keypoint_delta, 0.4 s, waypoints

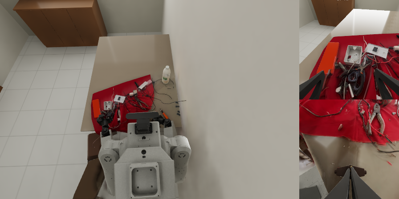R 29 1401 492, -65 63 42, 53 0 85, 3. L -461 1293 497, -29 33 90, 95 0 31, 89. Camera 1489, -1 89 46, 100 1 0

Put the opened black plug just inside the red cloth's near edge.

R501501500502502502497502494 L501500500501502500501503500
